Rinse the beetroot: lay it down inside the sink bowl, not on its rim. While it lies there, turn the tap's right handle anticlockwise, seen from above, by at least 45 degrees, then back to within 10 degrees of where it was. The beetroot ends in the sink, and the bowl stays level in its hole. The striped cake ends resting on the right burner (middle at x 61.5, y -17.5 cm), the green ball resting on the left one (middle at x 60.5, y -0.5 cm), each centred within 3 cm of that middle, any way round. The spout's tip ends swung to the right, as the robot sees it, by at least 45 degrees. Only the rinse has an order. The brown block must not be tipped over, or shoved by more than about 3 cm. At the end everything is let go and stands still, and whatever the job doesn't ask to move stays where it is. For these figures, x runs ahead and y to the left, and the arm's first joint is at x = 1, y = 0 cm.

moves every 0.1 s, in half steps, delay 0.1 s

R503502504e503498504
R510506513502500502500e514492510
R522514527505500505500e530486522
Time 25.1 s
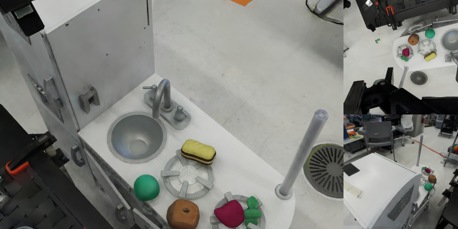C557 R458583342522597487454522586087e368514258

R539524544507500509500e551476539
R558534562510502513500e575468555
R575546577513504518500e599464574
R593560589513506520500e621464590
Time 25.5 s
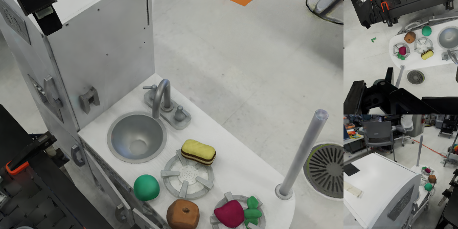C557 R462587347520598490453518586087e372512262

R610578596516508524500e642470603
R625598600516510524500e659480613
R639618598516514524500e675496620
R648640592516516524500e686514625
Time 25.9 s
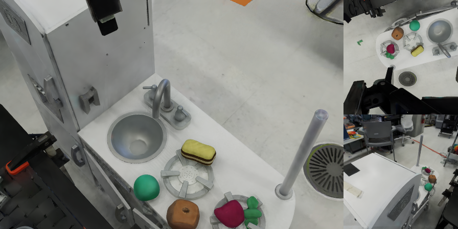C557 R476599358511599497456507590087e389508274

R656664581514518522500e692536626
R661686570513520520500e694558625
R661706556511522517500e691582620
R658724536508524513500e688604612
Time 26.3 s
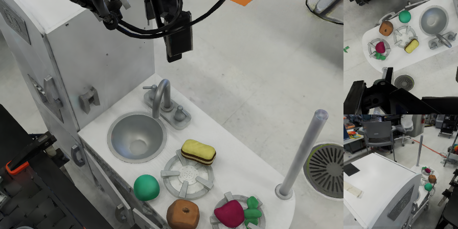C557 R497623367502600503465497594087e414512290

R613662525506518509500e636584578
R609672511505518507500e627598571
R605682498505518505500e619610564
R608710477503522504500e621632564
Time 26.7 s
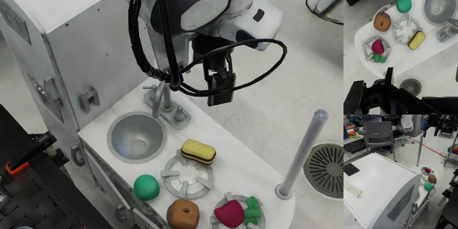C557 R514652368497600505476494597087e436525302

R604738455500522502500e623652560
R594750441498520500500e616664553
R579742433496518499500e602666543
R564722431495516497500e584660533
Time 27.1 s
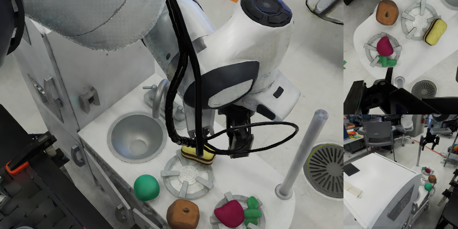C557 R527690357497600504488496599087e453546310

R550696433495514497500e565648524
R539666439495510497500e549630517
R532636448495508497500e536610511
R526602461497506496500e525586506
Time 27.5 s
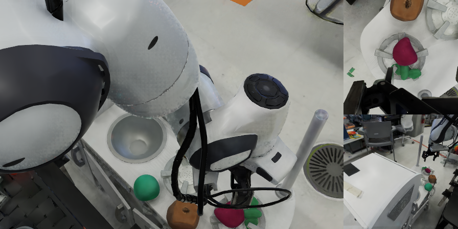C557 R531715347498600501494499600087e462563313

R523566478e515560506
R519534493e507536503
R516512501
R515502504
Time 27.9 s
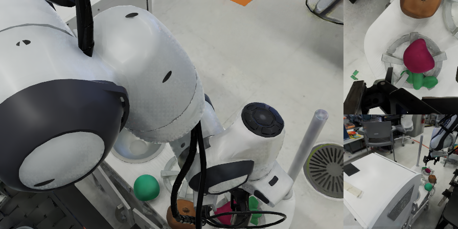C557 R532726342499600499497501600087e464572314

R513498504
R509500503
R506502501
R506502499
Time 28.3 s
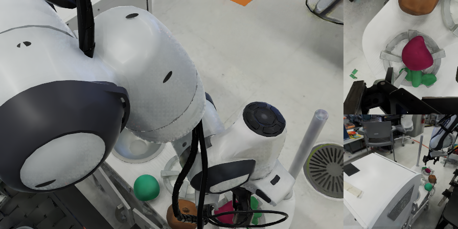C557 R533725343499600500497500600087e464573314

R504502499
hold
hold
hold
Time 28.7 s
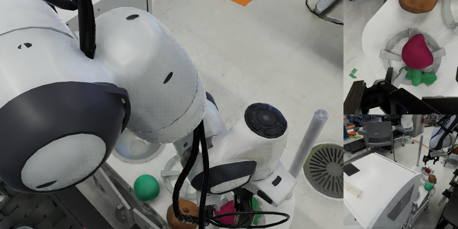C557 R534726343499600500497500600087e465574314

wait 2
R498518500
R498538500
R498564500
R500584502
R505586503
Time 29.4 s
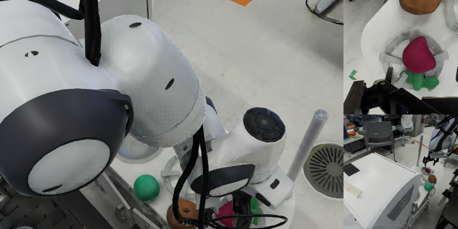C557 R533732342498600499496501600087e465578314

R507582505
R511568506
R513556508
R513536508
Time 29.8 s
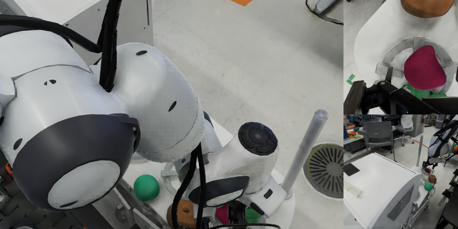C557 R532741342498600499496501600087e466587315

R513520506
R511508504501502496460
R509500505501502496460
R506500501502502498460
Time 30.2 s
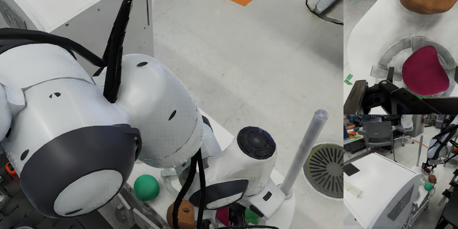C557 R533745343499600499495501600079e466591315

R502500500502502500460
R500500498500502500460
R498500500500502500460
R496502501500502500460
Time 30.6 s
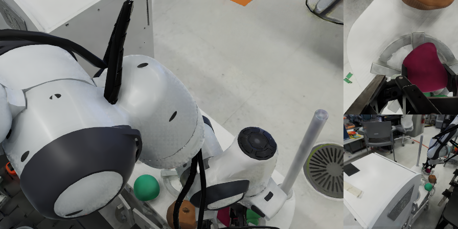C557 R534745343500600500496500600050e466591314

R496502503500502500460
R496500503500500500460
R496500503
hold
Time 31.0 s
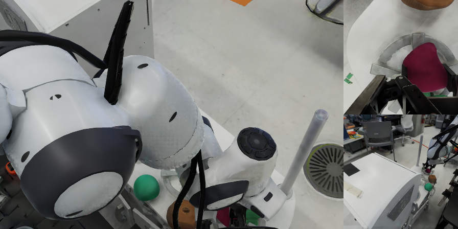C557 R534745343500600500496500600050e466591314

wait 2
R494480503
R493462505
R489440508
R483418507
R481412505
R478414501
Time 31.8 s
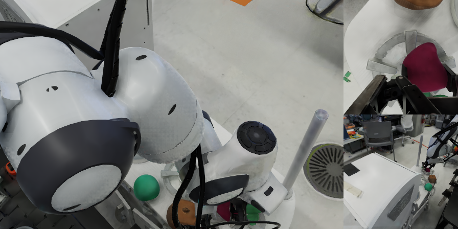C557 R534739346501600501496499600049e465587315

R477436496
R478456489
R479472485
R483480484
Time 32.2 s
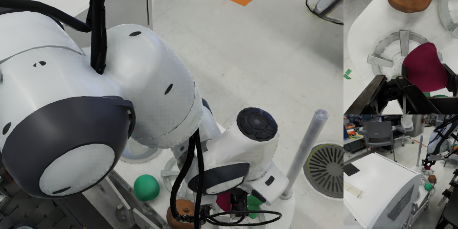C557 R533733347501600501496499600049e465580316

R488484488
R495488493
R499492496
R502496498
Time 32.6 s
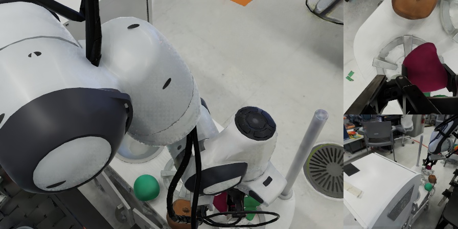C557 R531731345500600500496500600049e464578316

hold
R502504500
R502504502
R502504502
R502504502
R502504502
R502504502
R502504502
R502504502
R484490515502496502490
R466476526504490501490
R444462541507484503490
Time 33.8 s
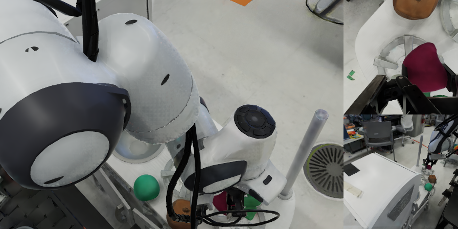C557 R531731345500600500496500600049e464576316

R427448548507480503490
R419438551509478503490
R437446534506482501490
R434454531508480501490
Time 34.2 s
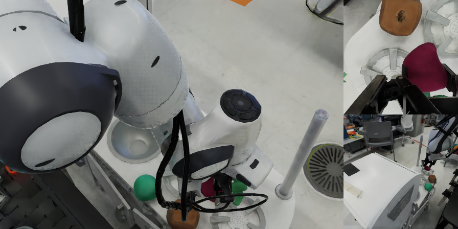C557 R523726353497600502489498599049e462571318

R430460531508478501490
R419464539510474500490
R434470533508478501490
R433476535510478498490
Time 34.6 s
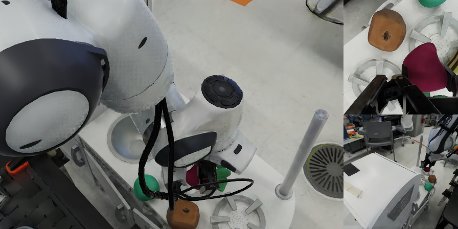C557 R512722360495600504479495598049e459565319

R429480539510476498490
R422484545510474500490
R437486534508478501490
R437486538510478498490
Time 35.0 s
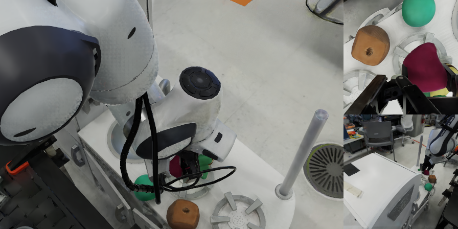C557 R501722366493600507470492595049e457563320

R436486541510476498490
R426488546512474500490
R441486538510478498490
R439486540510478498490
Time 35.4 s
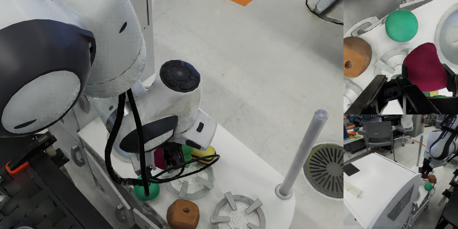C557 R491723373491599510461488591049e456563322

R437486540510476498490
R427488548510474498490
R443488537510478498490
R442492542510478498490
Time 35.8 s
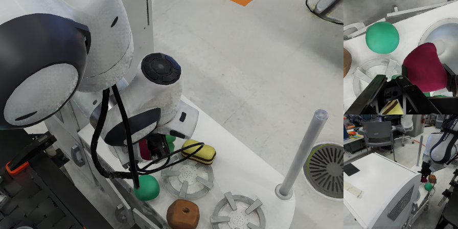C557 R483723378489599511454485587049e455563323

R440498544510476498490
R433502551512474500490
R450504542510480498490
R462528542510482498490
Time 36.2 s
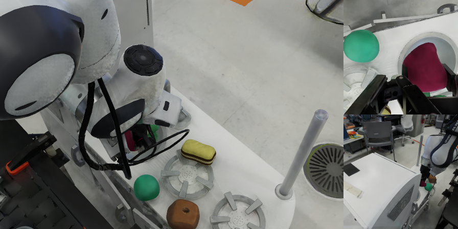C557 R471723385486598513445481581049e453564326

R475550544510482498490
R483562547512484498490
R496582551512486498490
R508594551510490496490
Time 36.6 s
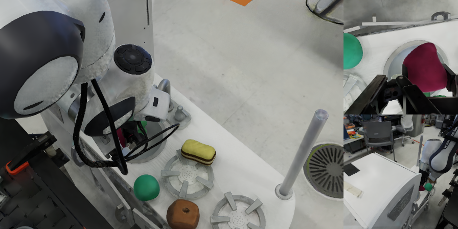C557 R467728388484598513440480578049e453568328

R516590548510492496490
R520594550510492496490
R522592547508492497490
R521586543508494497490
